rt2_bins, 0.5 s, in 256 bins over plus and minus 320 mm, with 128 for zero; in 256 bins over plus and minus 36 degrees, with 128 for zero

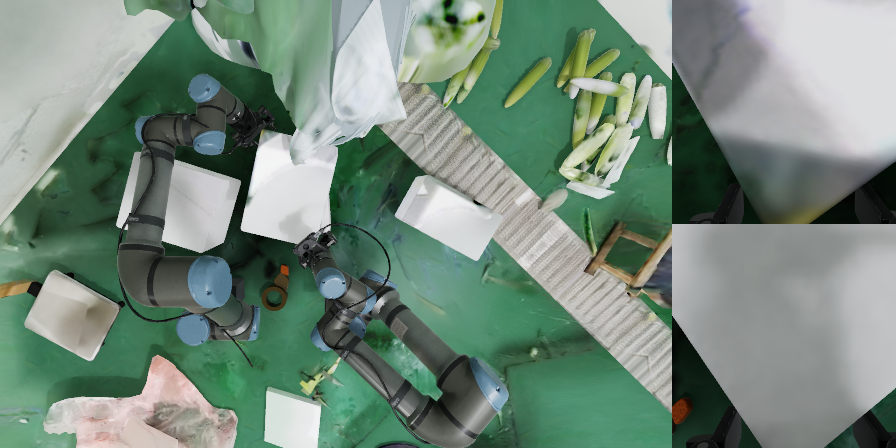R 272 -133 366, 26 22 -94, 65 -76 0, 75. L 626 31 362, -28 -34 -90, -70 71 -5, 75. Camera 452 -213 1565, -10 0 -99, 1 -100 0

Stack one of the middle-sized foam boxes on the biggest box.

0 128 128 126 128 128 128 35 127 128 126 128 128 128 33
